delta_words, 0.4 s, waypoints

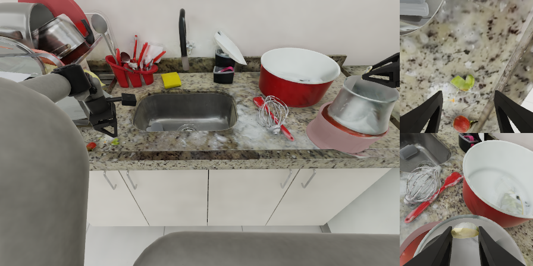R 485 300 523, -61 50 61, 63 -16 76, 27. L -300 463 473, 11 99 0, 35 -4 -94, 54. Base. Camera 532, -1 72 70, 100 2 0

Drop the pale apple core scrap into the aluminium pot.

R right 14 near 5 tipnear 2 cw 1 close 4 L left 9 down 3 near 1 tipleft 2 close 1 B500500500
